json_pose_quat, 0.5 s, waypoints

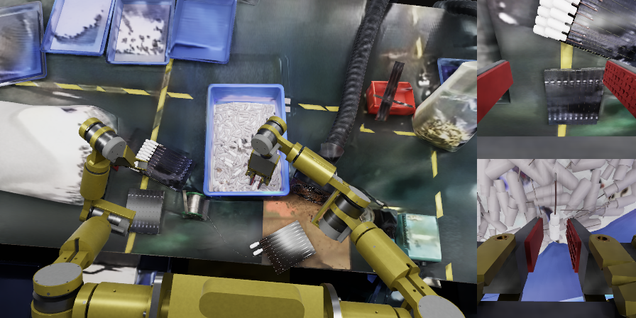R 425 -30 45, -24 9 -97, -39 -92 1, 24. L 413 421 131, 1 0 -100, -2 -100 0, 83. Camera 79 30 1268, 34 1 -94, 8 -100 2
{"right": {"position": [0.425, -0.030, 0.045], "rotation": [0.023, -0.972, 0.198, 0.127], "gripper": 0.024}, "left": {"position": [0.413, 0.421, 0.131], "rotation": [0.000, -1.000, 0.012, -0.003], "gripper": 0.083}}

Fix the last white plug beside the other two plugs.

{"right": {"position": [0.424, -0.030, 0.039], "rotation": [0.023, -0.972, 0.197, 0.127], "gripper": 0.009}}
